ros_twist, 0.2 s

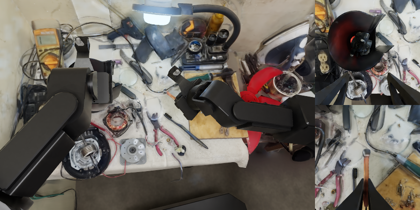R 627 15 95, 38 28 -88, 60 -80 0, 7. L 655 248 199, 36 -5 -93, -16 -99 -1, 63. Base. Camera 396 176 716, 34 -14 -93, -22 -97 7

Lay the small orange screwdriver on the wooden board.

right_twist: {linear: {x: -0.041, y: -0.059, z: -0.004}, angular: {x: 0.01, y: -0.02, z: 0.00}}
right_gripper: {position: 0.000}
left_twist: {linear: {x: 0.000, y: 0.000, z: 0.000}, angular: {x: 0.00, y: 0.00, z: 0.00}}
left_gripper: {position: 0.064}
cmd_vel: {linear: {x: 0.000, y: 0.000}, angular: {z: -0.01}}
